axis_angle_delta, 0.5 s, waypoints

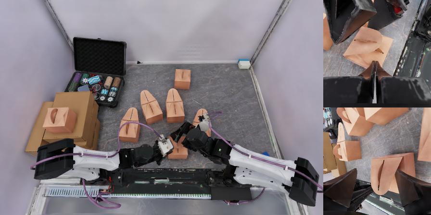R 168 -70 128, 67 41 -62, -13 -75 -65, 83. L 110 -27 101, 40 -83 -38, -90 -44 0, 0. Camera -139 -8 952, 50 3 -87, 2 -100 -2

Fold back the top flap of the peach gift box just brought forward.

right position: 5.7 0.7 2.0; rotation: 0.92 0.18 0.35 2.1; gripper: 8.4
left position: -0.3 0.9 -1.0; rotation: 0.95 0.32 -0.03 2.6
